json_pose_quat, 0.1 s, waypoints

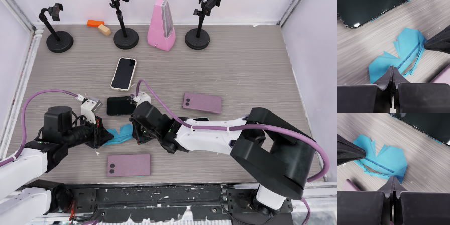R 217 99 24, 33 63 -70, 53 -74 -42, 0. L 212 187 21, 48 -57 -67, -42 -81 39, 0. Camera 15 -13 709, 38 -1 -92, 0 -100 1
{"right": {"position": [0.217, 0.099, 0.024], "rotation": [0.294, -0.897, -0.210, -0.255], "gripper": 0.000}, "left": {"position": [0.212, 0.187, 0.021], "rotation": [0.268, 0.901, -0.144, 0.308], "gripper": 0.000}}

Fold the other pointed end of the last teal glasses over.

{"right": {"position": [0.222, 0.109, 0.024], "rotation": [0.298, -0.894, -0.210, -0.260]}, "left": {"position": [0.216, 0.196, 0.017], "rotation": [0.239, 0.913, -0.129, 0.305]}}
